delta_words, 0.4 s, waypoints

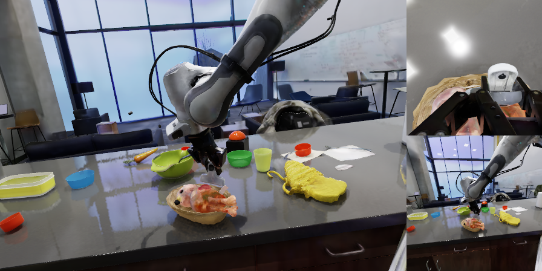R 2 299 692, 21 94 28, 81 -1 -59, 32. Camera 425, -3 25 97, 99 11 0

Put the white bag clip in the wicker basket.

R left 4 down 34 near 6 ccw 1 close 32
